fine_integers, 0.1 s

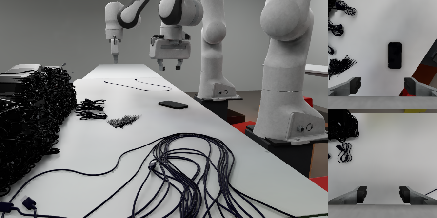R 491 -411 192, 0 -1 -100, 0 -100 1, 59. L 265 -66 180, 3 0 -100, -84 -55 -2, 77. Camera 468 1012 261, -16 -96 -23, -99 16 0
49088,-41074,19242,31351,3,-48,5929,26454,-6581,17995,-27538,14892,-413,7707

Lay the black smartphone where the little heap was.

49076,-41084,19264,31354,15,-42,6074,25812,-5019,19014,-27442,15276,-31,7798
